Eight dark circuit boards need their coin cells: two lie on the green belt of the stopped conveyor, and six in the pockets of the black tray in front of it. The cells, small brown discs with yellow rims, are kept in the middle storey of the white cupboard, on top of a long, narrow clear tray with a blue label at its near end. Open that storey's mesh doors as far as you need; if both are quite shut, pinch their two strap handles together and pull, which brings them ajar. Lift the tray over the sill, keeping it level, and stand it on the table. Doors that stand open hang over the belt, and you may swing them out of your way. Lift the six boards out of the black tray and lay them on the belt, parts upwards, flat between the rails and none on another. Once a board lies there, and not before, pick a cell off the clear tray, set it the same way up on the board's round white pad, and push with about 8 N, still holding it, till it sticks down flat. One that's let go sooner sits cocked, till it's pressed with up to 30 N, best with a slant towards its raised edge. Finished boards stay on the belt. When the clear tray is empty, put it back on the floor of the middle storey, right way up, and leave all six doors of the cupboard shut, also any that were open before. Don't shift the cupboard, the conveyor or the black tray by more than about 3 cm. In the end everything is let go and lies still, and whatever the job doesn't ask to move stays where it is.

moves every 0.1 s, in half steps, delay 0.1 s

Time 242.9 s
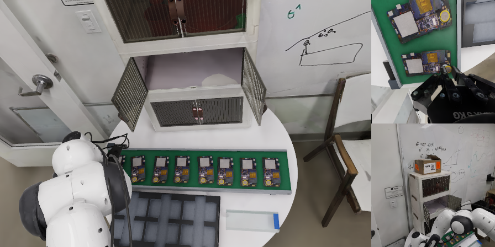C557 R368778363498600500480500402020e421633295

R497494494
R500492497499492499490
R501490501497484494490
R501490501497484494490
R501492501497490494490
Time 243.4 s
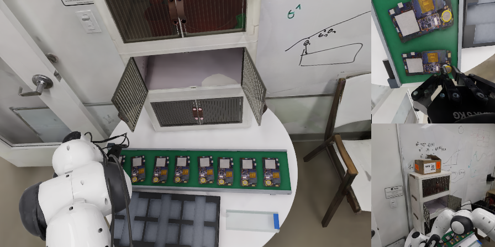C557 R368778363498600500483500401020e421634295

R500494500499494496490
R500496500
R500504497
R500512497
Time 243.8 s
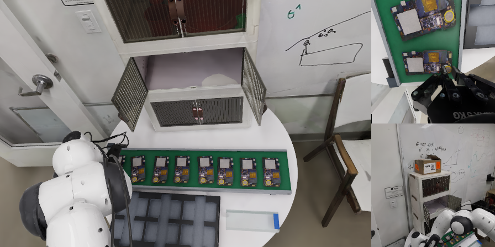C557 R368778363498600500486500401020e421634296

R500514497
R499512499
R499508499
R497504500
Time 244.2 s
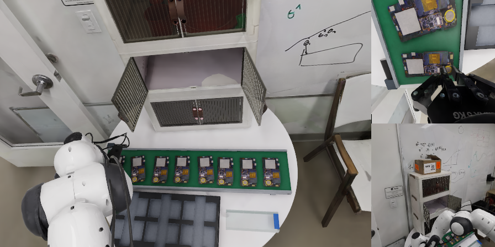C557 R369780363498600500486500401020e421636296

R497508500
R497510500
R497510500
R497510500
R497510500
R497510500
R497510500
R497510500
R497510500
R497510500
R497510500
R497510500
R497510500
R497510500
R497510500
R497500497499498496514
R497492494499498496511
R497492494499498496511
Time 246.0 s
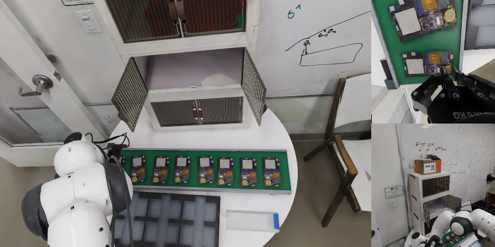C557 R369780363499600499486499401023e421636296

R497492500
R499470504
R499450504
R499436504501500499530
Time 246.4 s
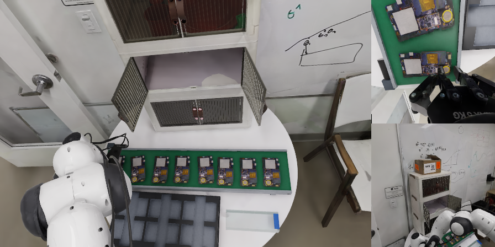C557 R368780362499600499486498401031e421635295

R499424504501500499530
R503414500501500499540
R508410494500500497540
R513424490499500496536
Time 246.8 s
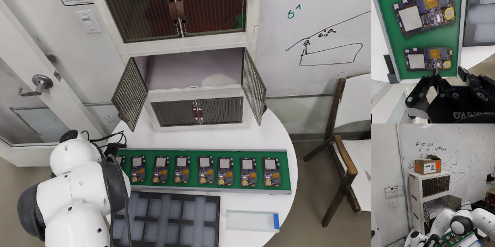C557 R367775364498600500487500401056e421633295

R515438487497500497526
R517452486496502496517
R517460486496502496508
R515462487
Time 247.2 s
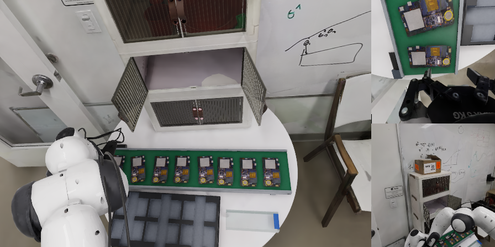C557 R367771364498600501488501401088e421629295

R514462488
R513462493
R508468497
R506480500
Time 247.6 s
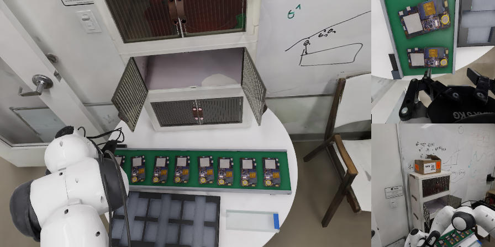C557 R368768363499600499487499401088e422626294

R503492500
hold
R499508501
R497510503
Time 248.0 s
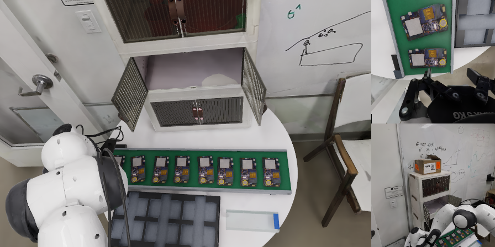C557 R369765362500600499487499401088e423623294

R497508506
R496506507
R496506507
R496506507
R496506507
R496506507
R535508495502500507500
R573510485499500513500
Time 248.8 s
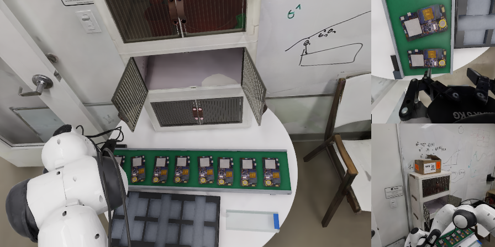C557 R369766362500600499487499401088e424624294

R615512470497498517500
R642508454496496521500
R650496445496496521500
R646486438496494521500
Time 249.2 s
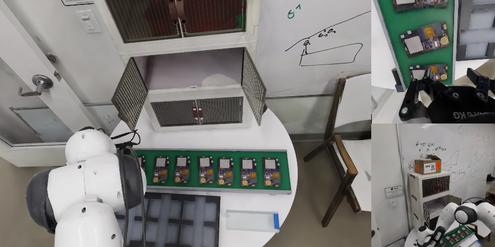C557 R384771361493600498485497401088e434623296

R635478436497494520500
R625476437497492520500
R618476439499492518500
R616478440502492518500
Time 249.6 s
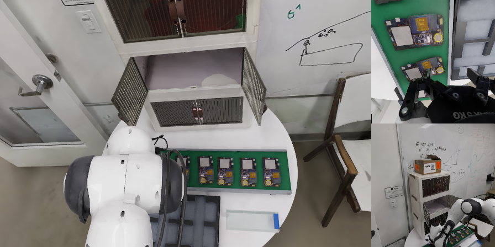C557 R405772355483598497485494401088e454620296

R615480444503494517500
R612482444503494517500
R609484447503494517500
R608484449503492517500
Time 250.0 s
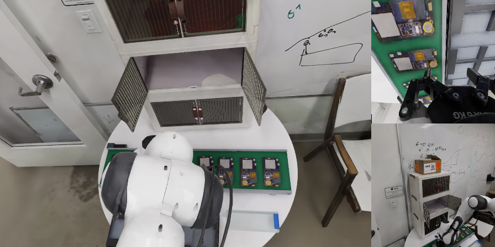C557 R423773349474597497486493401088e472619292

R605488452506492517500
R604492453506494517500
R601496453506494517500
R598498453505494518500
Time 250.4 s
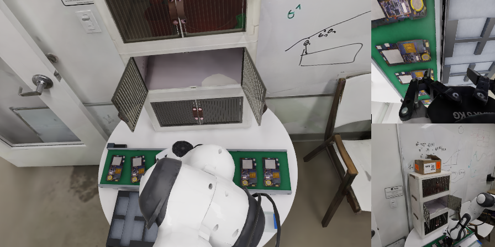C557 R441772343467595499487494401088e489620283

R598500453506494520500
R600502455506492520500
R605502454506492520500
R608502454506492520500
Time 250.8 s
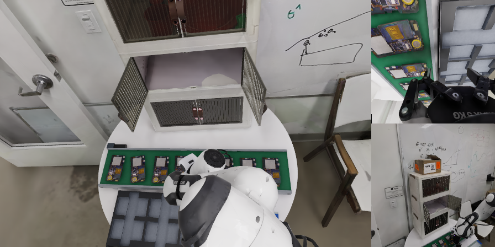C557 R458773338460592501487496401088e504622272

R618504456507494521500
R627506458507494524500
R635508458509494525500
R638508458508494527500
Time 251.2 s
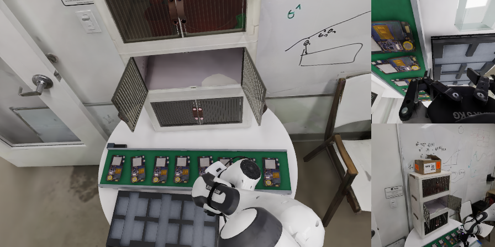C557 R479773330453588503488497401088e516627257

R637508462509496528500
R632508467508496530500
R623506474508496530500
R616506478509496528500
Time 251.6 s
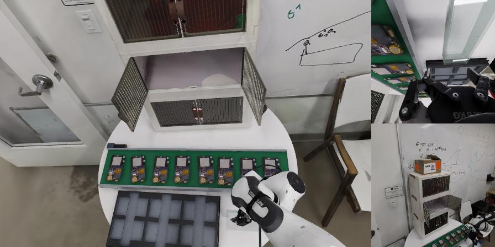C557 R503775322444583504489497401088e523634242

R603506486509496528500
R595506489509496525500
R586504492509496525500
R581504494510496524500
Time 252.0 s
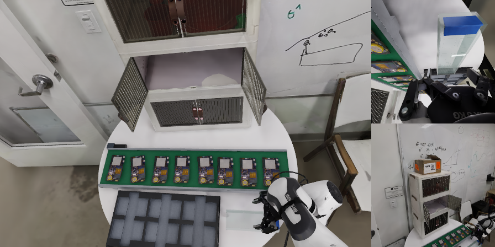C557 R521776316437578504490497401088e525642237

R573502496509496522500
R568502499510498521500
R561502503509498520500
R555502506510496518500e478566551
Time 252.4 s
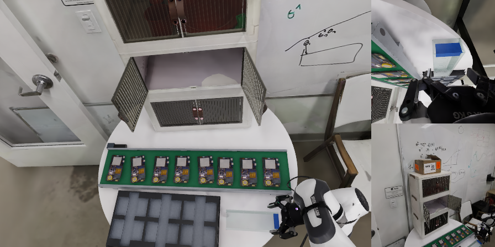C557 R534777311431573504491497400088e525650237

R534502514509496514500e481550548
R516502518507496510500
R502500521507494507500
R495496517507494507500
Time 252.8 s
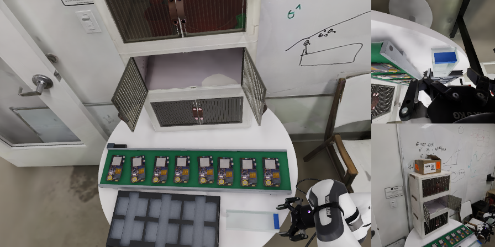C557 R540778311428569506490497401088e524656241

R493494513509494506500
R493492510507496504500
R494492509504496504500
R496494504
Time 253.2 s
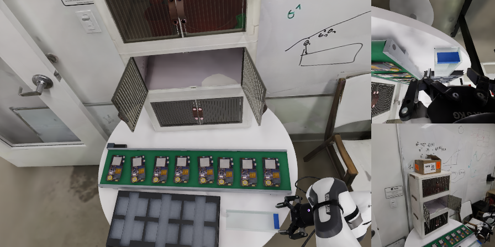C557 R540778312427568506491500400088e523657242

R499496501
hold
hold
hold
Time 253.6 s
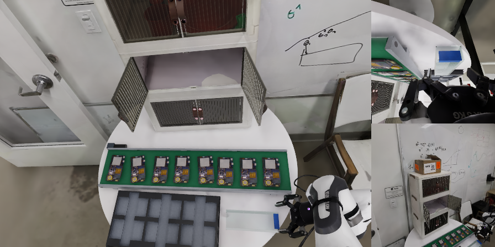C557 R540777313426567505493500400088e522658244

hold
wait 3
R493512499
R489524497
R483538497
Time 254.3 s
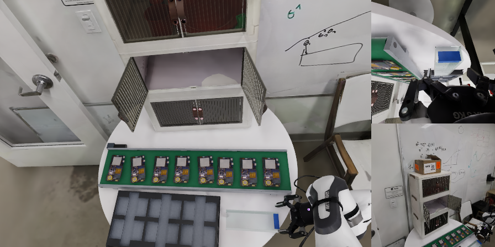C557 R540778312426567505493500400088e522658244

R482548499
R482554502
R487558504e488524521
R494546509503502494500e489516520
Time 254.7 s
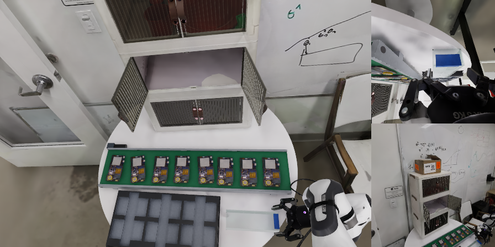C557 R536783311425566505493499400088e522660244

R502532510501500493500
R506518511501500493500
R509510511503500494500
R509510508
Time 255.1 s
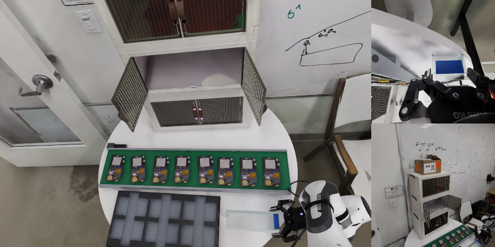C557 R535786311425566505493499400088e521662246

R507510507
R503510506
R500508506
R497506503
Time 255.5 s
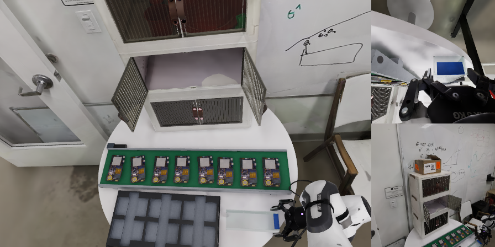C557 R536787312426567506493500400088e521662246

R497504503
hold
hold
hold
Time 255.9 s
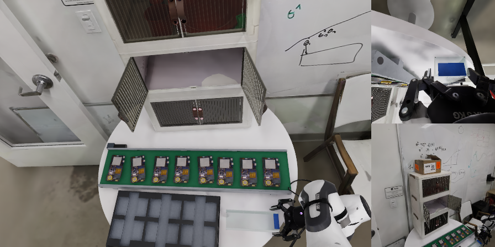C557 R536788312427568506493501400088e521662247

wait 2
R501498499500500500460
R501498499500500500460
R500498500500500500460
R500500500500500500466
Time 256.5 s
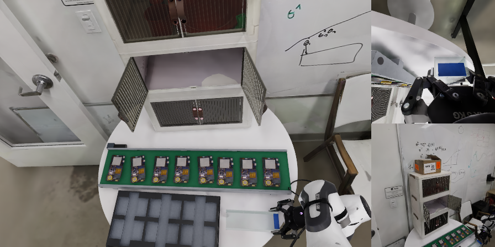C557 R536788312427568506493501400073e521662247

R500500500500500500469
R500500500500500500469
R499470499500500500469
R500442500
R499412499
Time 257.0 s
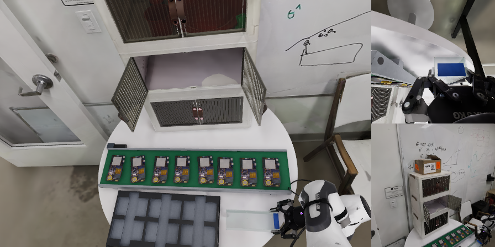C557 R536787312427568506493501400071e521661246

R497386497
R487364504497506503490e524364473
R476354510496512504490e519354469
R458356535494524503490
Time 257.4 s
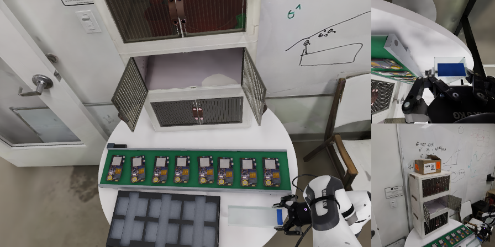C557 R538777315427568509491503400071e523653245

R443362550492532503490
R429368568492540503490
R419370575492546503490
R416372578492548503490
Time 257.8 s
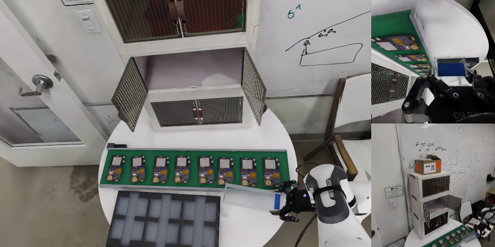C557 R535760327429568521475504403071e524638242

R416372575492550503490
R416372569492550503490
R418372565492552503490
R413374558490554502490
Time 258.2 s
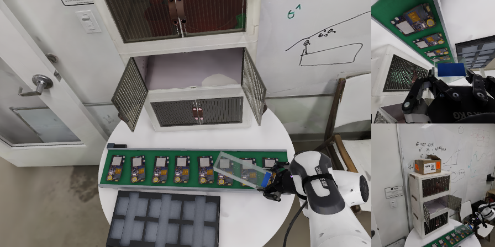C557 R526745344436566540450504413071e522624240

R410374552490554502490
R405376544489556503490
R402380536487556502490
R401384527489556500490
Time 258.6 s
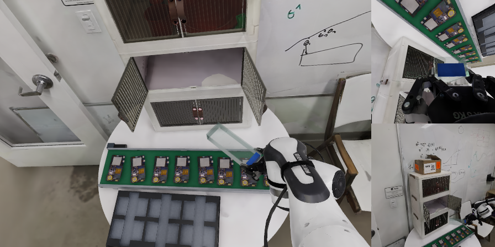C557 R516729358450565557427503432071e519612238

R403390520489556500490
R404394516489554500490
R407398513489552500490
R413400516492552500490
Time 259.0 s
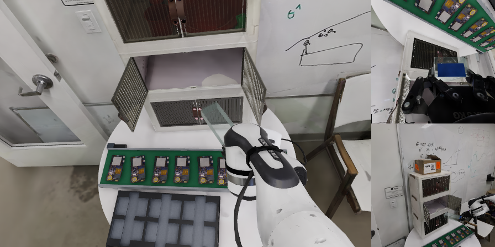C557 R504714367468565569410500457071e514604237

R415400521493554499490
R424412538496548499490
R430424558497542500490
R446446579499532501490e441472587
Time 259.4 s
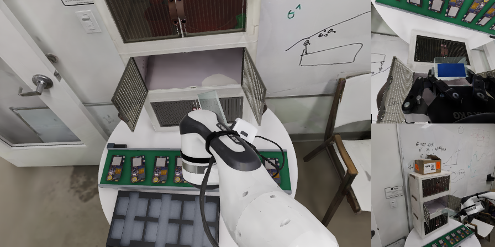C557 R493702371487568572402500482071e511600242

R463460593500524500490e432474593
R485470602501518499490
R499472608503514497490
R506468609503512497490
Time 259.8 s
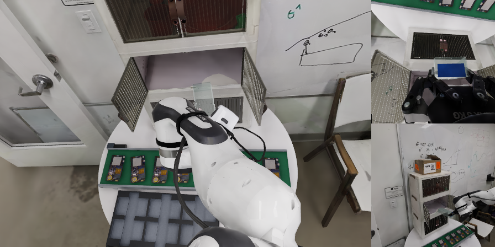C557 R485701382493569572400498492071e504600255

R505466607503512497490e409472579
R500464606503508497490
R496460605504506499490
R495458598504506499490
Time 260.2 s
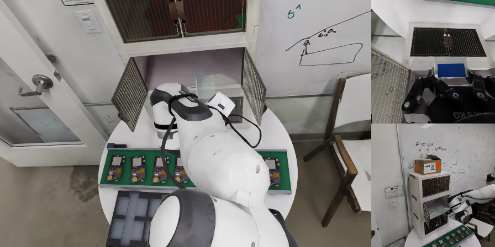C557 R486703396497570572400499497071e495601267

R496458593506504500490
R497462586506504500490
R496464582
R497468578
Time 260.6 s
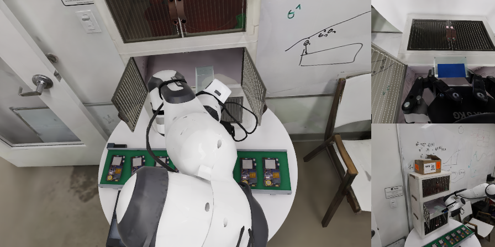C557 R485703408500569572400501499071e484602277

R494470575
R494470575
R493472576
R493474579
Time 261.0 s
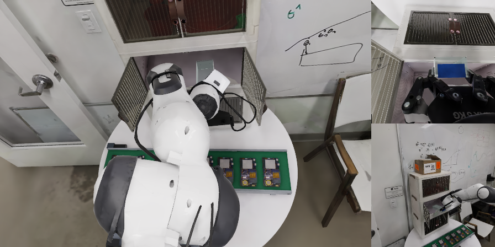C557 R486704418500569573400501499071e474604283

R491478584
R492486586
R493496591e460560542
R494506592e467574543
